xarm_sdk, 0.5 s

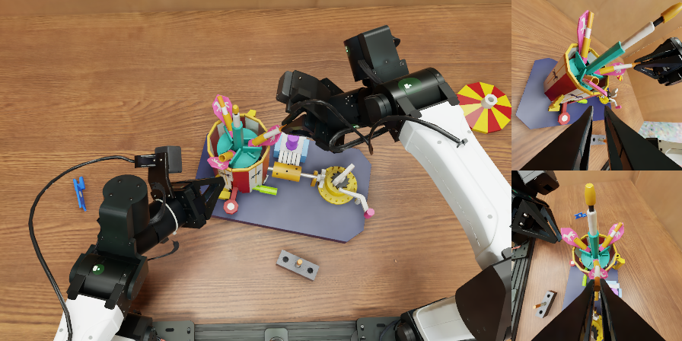R 333 -24 234, 11 71 -70, 98 -17 -2, 8. L 252 101 191, 61 -66 -44, -21 -67 71, 17. Camera 30 36 886, 33 -1 -94, -2 -100 0
right.set_servo_cartesian([333.4, -24.0, 233.9, -178.5, -45.9, 78.9])
right.set_gripper_position(74)
left.set_servo_cartesian([251.5, 101.3, 190.8, 121.5, -33.1, 24.2])
left.set_gripper_position(153)

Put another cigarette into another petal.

right.set_servo_cartesian([330.7, -18.3, 222.3, -178.0, -45.7, 80.7])
right.set_gripper_position(0)
left.set_servo_cartesian([251.5, 101.2, 190.9, 121.5, -33.0, 24.3])
left.set_gripper_position(151)
